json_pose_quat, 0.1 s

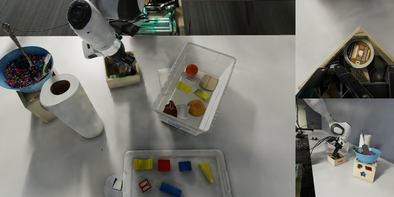R 405 6 48, -32 21 -92, 54 84 0, 57. Camera 918 110 670, -48 -2 -88, -1 100 -1
{"arm": {"position": [0.405, 0.006, 0.048], "rotation": [0.189, -0.276, -0.941, -0.058], "gripper": 0.057}}

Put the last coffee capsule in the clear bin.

{"arm": {"position": [0.404, 0.005, 0.051], "rotation": [0.188, -0.277, -0.941, -0.057]}}
